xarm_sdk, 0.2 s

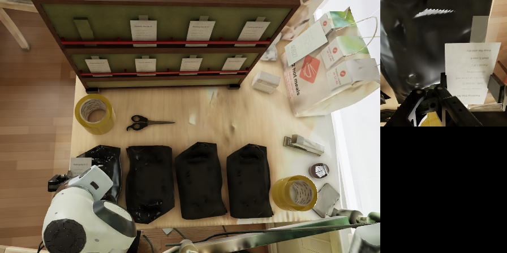R 510 109 74, 36 24 -90, -17 97 19, 56. Camera 469 -108 899, 28 -9 -96, 14 -98 13
arm.set_servo_cartesian([510.0, 108.7, 74.4, 167.9, 23.2, -174.8])
arm.set_gripper_position(543)

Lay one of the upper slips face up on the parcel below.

arm.set_servo_cartesian([488.5, 98.5, 67.4, 180.1, 24.9, -167.8])
arm.set_gripper_position(412)
